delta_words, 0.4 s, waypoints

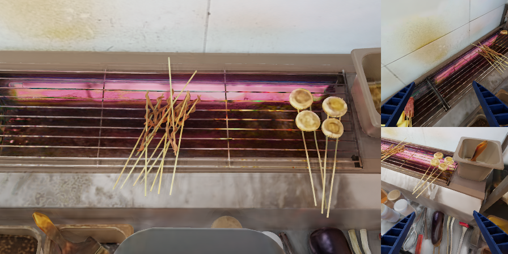R 405 753 229, -33 59 74, 91 1 40, 102. L -387 644 328, 49 35 80, 81 16 -57, 102. Camera 1043, 3 88 47, 100 -4 0

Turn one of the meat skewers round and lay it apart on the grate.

L right 84 down 27 away 17 tipaway 3 cw 26 tipleft 22
